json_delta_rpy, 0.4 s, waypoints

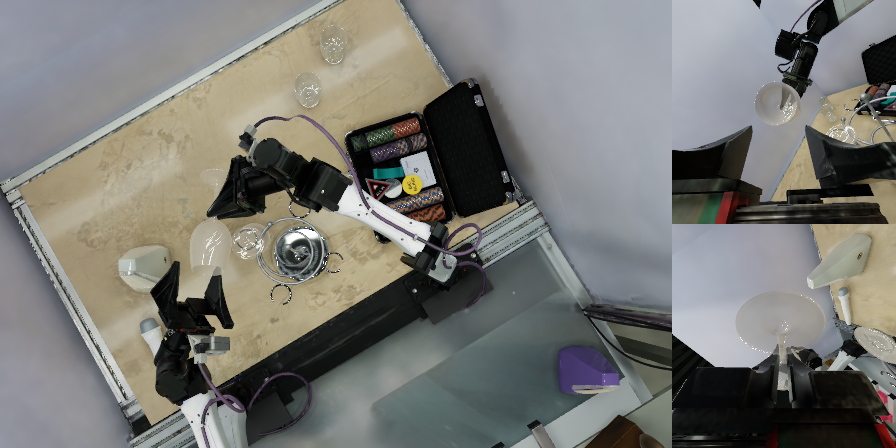R 373 68 393, 29 88 -38, -49 -20 -85, 13. L 287 155 403, 50 -80 33, -47 -57 -67, 87. Camera 174 -78 1572, 5 -4 -100, -52 -86 1

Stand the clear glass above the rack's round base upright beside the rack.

{"right": {"position": {"x": -0.4, "y": -0.7, "z": 1.5}, "rotation": {"roll": 0.1, "pitch": -0.4, "yaw": -0.1}, "grip": 0.00}, "left": {"position": {"x": 27.9, "y": -54.5, "z": 20.7}, "rotation": {"roll": -10.3, "pitch": 6.6, "yaw": -8.3}, "grip": 1.00}}
